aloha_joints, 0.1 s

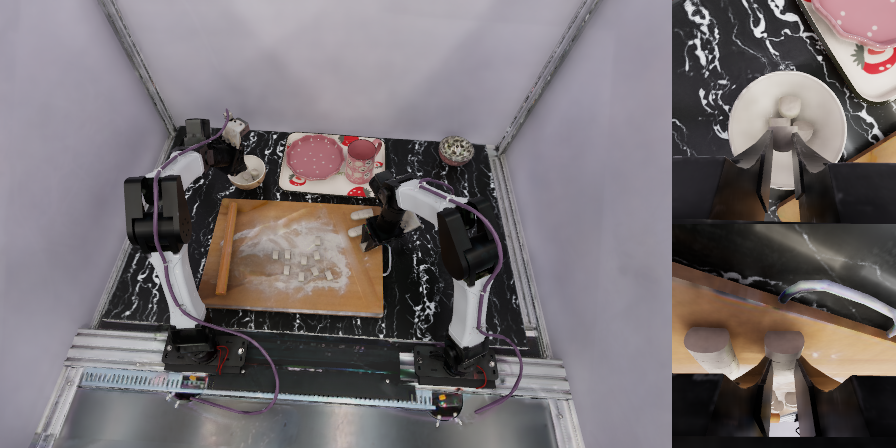R joints 26 117 80 -55 -8 91, 305 -90 33, -7 12 -99, -91 -42 1, 18. L joints 6 120 87 -14 29 27, 529 298 90, 65 -42 -64, -54 -84 0, 17. Camera -162 1 934, 51 0 -86, 4 -100 2
[0.104, 2.090, 1.520, -0.249, 0.513, 0.473, 0.19, 0.454, 2.037, 1.396, -0.952, -0.136, 1.590, 0.21]

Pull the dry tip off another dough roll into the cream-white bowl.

[0.103, 2.085, 1.514, -0.246, 0.523, 0.475, 0.00, 0.454, 2.037, 1.396, -0.951, -0.136, 1.590, 0.00]
